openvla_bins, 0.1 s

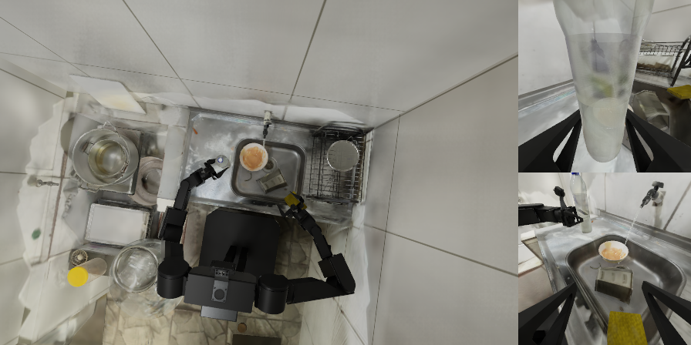R 135 142 1425, -63 -66 41, 73 -68 4, 94. L -191 -49 1457, 86 -51 7, 51 86 -5, 60. Camera 1566, 0 -6 -100

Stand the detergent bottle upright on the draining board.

144 141 136 125 130 127 255 112 124 132 128 128 124 103
